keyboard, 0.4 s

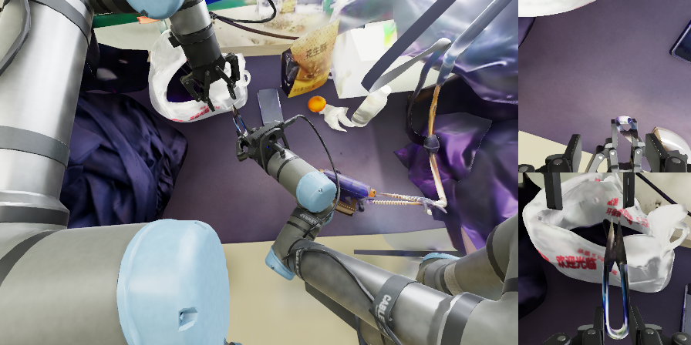R -19 578 315, -51 47 72, 82 0 58, 25. L -75 493 358, 24 92 -31, 83 -2 56, 60. Camera 745, 4 95 32, 100 -4 0

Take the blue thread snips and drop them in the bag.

R> x25 L> d8 f5 k1 x1
